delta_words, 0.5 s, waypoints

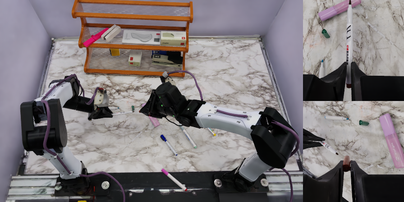R -22 828 426, -59 60 54, 76 63 15, 13. L -166 869 426, 88 47 1, 1 1 -100, 10. Camera 962, 0 87 49, 100 0 0

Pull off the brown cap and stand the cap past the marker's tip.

R left 40 down 41 away 99 tipaway 4 ccw 10 tipright 30 close 13 L left 54 down 26 away 95 tipnear 1 ccw 1 tipleft 12 close 10
